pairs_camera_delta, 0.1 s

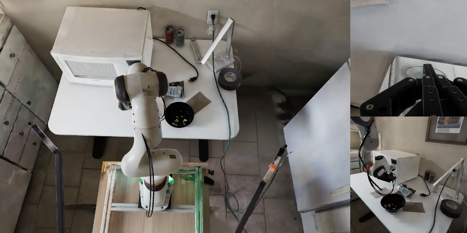R -230 -207 1639, -13 -12 98, -97 22 -10, 0. Camera 1428, 0 -45 -89

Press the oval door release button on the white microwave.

position x=+1 y=-7 z=+10 rotation rx=-0.8 ry=+0.0 rz=+0.3 grip=-1
